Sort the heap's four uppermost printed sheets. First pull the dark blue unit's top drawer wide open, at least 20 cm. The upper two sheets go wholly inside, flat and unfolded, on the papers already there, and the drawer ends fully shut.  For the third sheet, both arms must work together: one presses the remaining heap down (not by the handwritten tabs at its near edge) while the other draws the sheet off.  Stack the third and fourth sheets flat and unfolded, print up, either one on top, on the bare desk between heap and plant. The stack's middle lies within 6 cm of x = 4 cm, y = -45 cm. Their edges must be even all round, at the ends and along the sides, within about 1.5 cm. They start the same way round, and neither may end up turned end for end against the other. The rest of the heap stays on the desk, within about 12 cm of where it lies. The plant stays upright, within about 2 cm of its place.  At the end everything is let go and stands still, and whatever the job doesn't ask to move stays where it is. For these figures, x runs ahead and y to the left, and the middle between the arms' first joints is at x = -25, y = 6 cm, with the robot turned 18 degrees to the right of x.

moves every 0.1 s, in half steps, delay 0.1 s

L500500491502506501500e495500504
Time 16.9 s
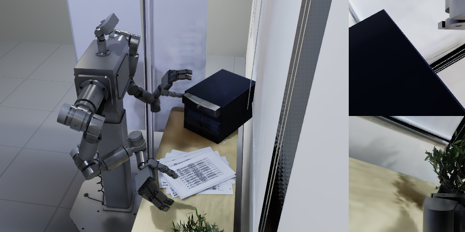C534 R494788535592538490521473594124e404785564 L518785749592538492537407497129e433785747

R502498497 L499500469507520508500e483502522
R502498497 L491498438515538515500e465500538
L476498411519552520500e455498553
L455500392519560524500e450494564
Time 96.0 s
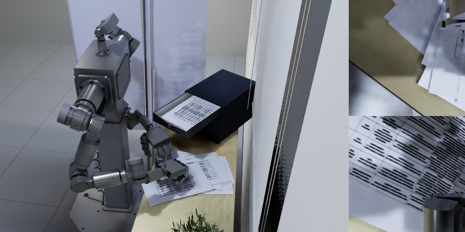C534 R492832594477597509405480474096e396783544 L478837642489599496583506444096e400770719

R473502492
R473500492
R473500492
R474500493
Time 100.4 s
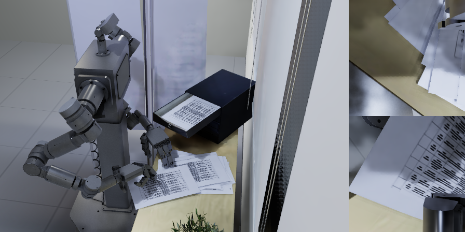C534 R454829582516599500404515475115e354762548 L478837642489599496583506444096e400770719

R496500500e499500518
R497500498499500497500e498498520
R497500498
R494500499499500497500
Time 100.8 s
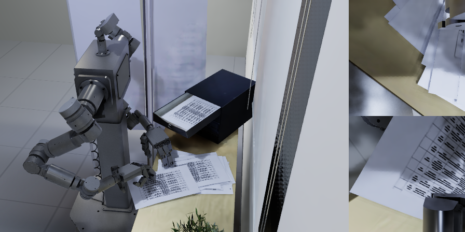C534 R453829582517599500405517475115e354762550 L478837642489599496583506444096e400770719

hold
hold
hold
hold
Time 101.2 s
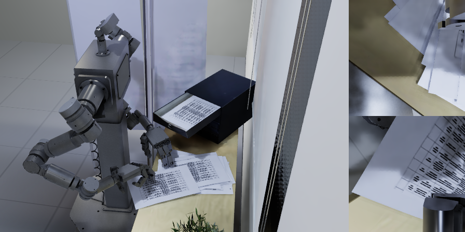C534 R452829582518598499405517474115e354763551 L478837642489599496583506444096e400770719

hold
R498510499502500488500
R494520499503500474500
R492524502507498472500
R494524503507498472500
R496522500505498471500
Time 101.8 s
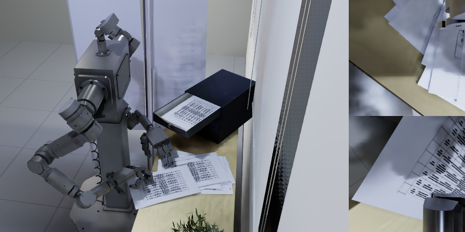C534 R450835582537593502411536474115e360767553 L478837642489599496583506444096e400770719

R495522502507498472500
R496522500507498472500
R496522500505498471500
R502518501504498477500
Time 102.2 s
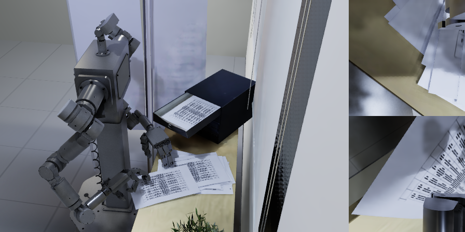C534 R448840583557582505421556474115e371774550 L478837642489599496583506444096e400770719

R507514504505498482500
R515508506503498490500
R522504506502500497500
R524504506
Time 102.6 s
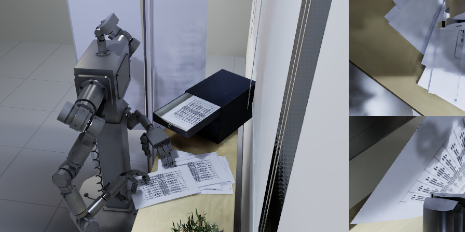C534 R451842583563577507426563475115e383779547 L478837642489599496583506444096e400770719

R524502506
R524500506500500500492
R523500508500500500492
R515500506
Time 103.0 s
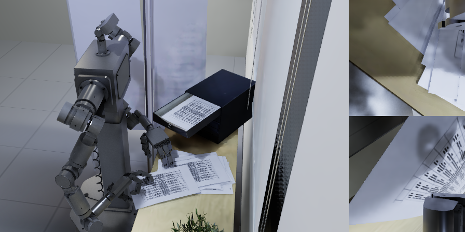C534 R456842584563577506426563475104e385780547 L478837642489599496583506444096e400770719

R510498506499500502485
R514496508498500503483
R514494508499500502505
R507496504500500500481
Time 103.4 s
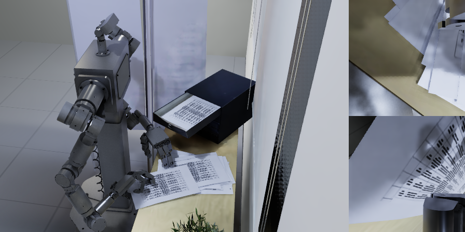C534 R459841585563578506426562475087e384780548 L478837642489599496583506444096e400770719

R502500501500500500479
R500500500500500500508
hold
hold
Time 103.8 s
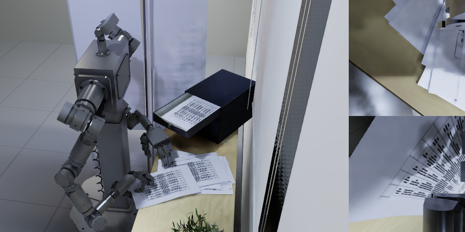C534 R460841585563578506426562475065e384780549 L478837642489599496583506444096e400770719

hold
hold
R500500500500500500479
R500500500500500500479
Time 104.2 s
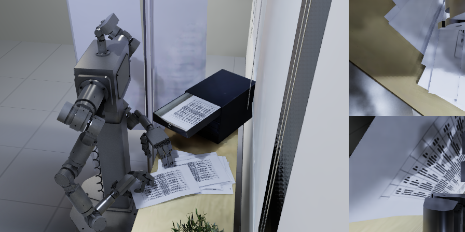C534 R460841585563578506426562475036e384780549 L478837642489599496583506444096e400770719

R500500500500500500512
hold
hold
hold
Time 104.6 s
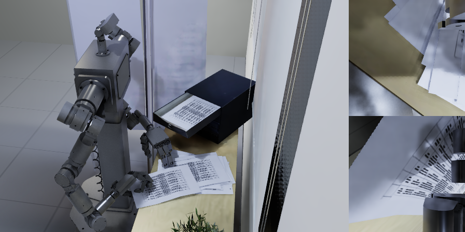C534 R460841585563578506426562475043e384780549 L478837642489599496583506444096e400770719

hold
R500500500500500500478
R500500500500500500478
R500500500500500500510
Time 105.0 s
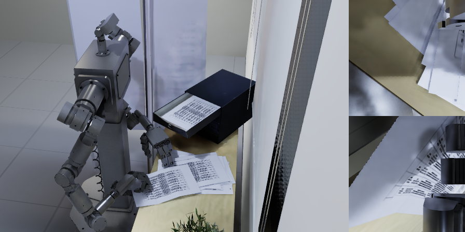C534 R460841585563577506426562475020e384780549 L478837642489599496583506444096e400770719

hold
hold
hold
hold
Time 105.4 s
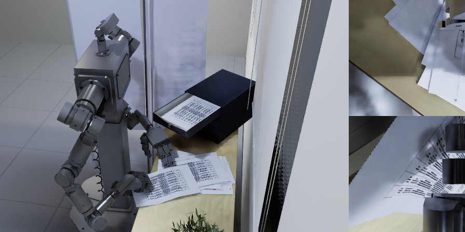C534 R460841585563577506426562475021e384780549 L478837642489599496583506444096e400770719

R500500500500500500478
R500500500500500500478
hold
hold
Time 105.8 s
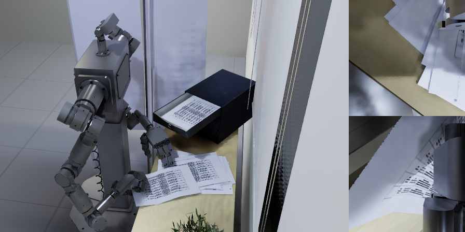C534 R460840585563577506426563475000e384780549 L478837642489599496583506444096e400770719

hold
R498492499
R497482498
R496478495
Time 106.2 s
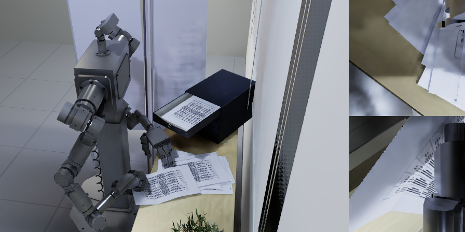C534 R460838586563577507426563475000e382779550 L478837642489599496583506444096e400770719

R496476495
R496476495
R495478497
R497488498e485492515
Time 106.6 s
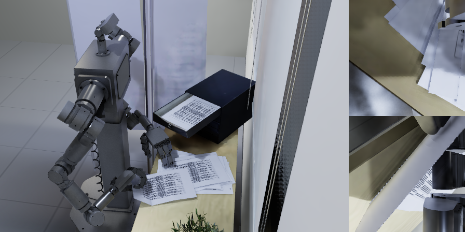C534 R459833585563577507426562475000e376777551 L478837642489599496583506444096e400770719

Re496498511
hold
hold
hold
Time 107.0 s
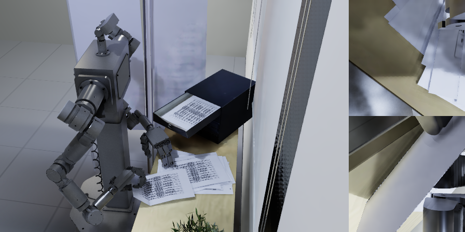C534 R458833585563578507426562475000e375776552 L478837642489599496583506444096e400770719

R503498499499498502500e496498500
R506490497500494504500e491496495
R515478494499490506500e485494489
R518466496499486511500e479490484
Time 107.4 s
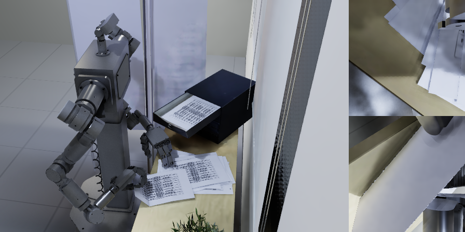C534 R460831584560579509425560473000e373776551 L478837642489599496583506444096e400770719

R520454497499486511500e477488480
R520442497500488512500e475486479
R518436501501488510500e478486478
R514436503502490508500e481488480
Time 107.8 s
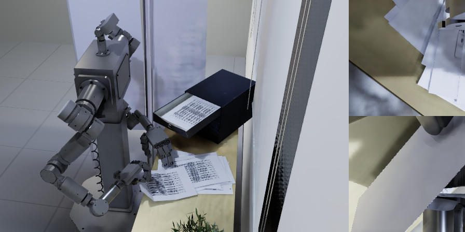C534 R464819584552584516423554466000e369773548 L478837642489599496583506444096e400770719

R509446505502494508500e484490487
R505464503e491494492
R502486501e497498496
hold
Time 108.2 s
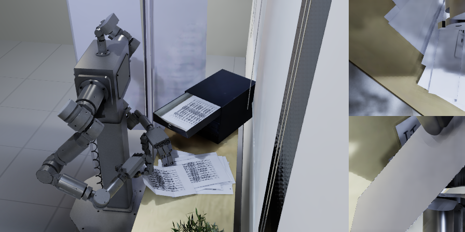C534 R466811585549585518422552464000e367772546 L478837642489599496583506444096e400770719

hold
hold
hold
hold
R506494501501498498500e507504495
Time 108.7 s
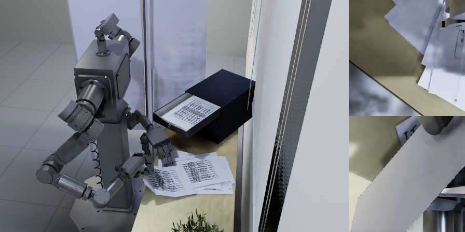C534 R466812585548586518422551464000e368772545 L478837642489599496583506444096e400770719

R526478503505496496500e522512494
R551456503508492493500e543524492
R573434504510490490500e563532489
R588410506512486486500e581534486
